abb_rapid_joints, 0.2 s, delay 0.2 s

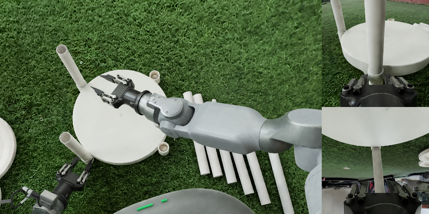R joints -20 68 -55 63 -124 -13 -7, 586 76 167, 68 63 -38, -66 75 6, 43. L joints 71 -69 -18 -62 -4 -14 28, 402 176 25, 67 -53 -53, -62 -78 0, 35. Camera 119 8 1248, 30 -8 -95, -26 -96 0
T_ROB_R: MoveAbsJ [-20.4,67.7,-55.3,63.0,-123.6,-13.3,-7.4], vmax, fine, tool0;
T_ROB_R: g_MoveTo 43.1;
T_ROB_L: MoveAbsJ [70.6,-68.6,-18.0,-62.3,-4.4,-14.1,28.2], vmax, fine, tool0;
T_ROB_L: g_MoveTo 34.9;

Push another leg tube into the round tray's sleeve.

T_ROB_R: MoveAbsJ [-20.6,61.3,-54.1,75.2,-116.8,-0.5,-13.9], vmax, fine, tool0;
T_ROB_R: g_MoveTo 43.0;
T_ROB_L: g_MoveTo 0.0;
